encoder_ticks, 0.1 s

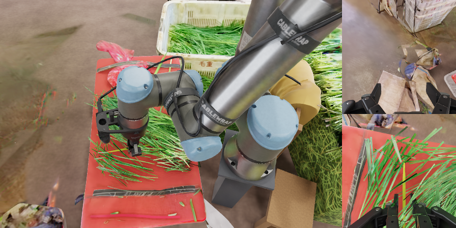R joints -56 -90 -150 -23 88 2, 358 -295 432, 17 4 -99, 52 -85 5, 25. L joints -47 -53 -110 -86 72 41, 369 411 854, 49 -1 -87, -2 -100 -1, 87. Camera 150 -2 1120, 15 -54 -83, -96 -27 1
1412,1027,342,1791,3044,2074,25,1518,1446,801,1068,2866,2514,87

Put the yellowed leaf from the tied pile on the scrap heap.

1412,1024,341,1796,3044,2073,25,1518,1446,801,1068,2866,2514,87
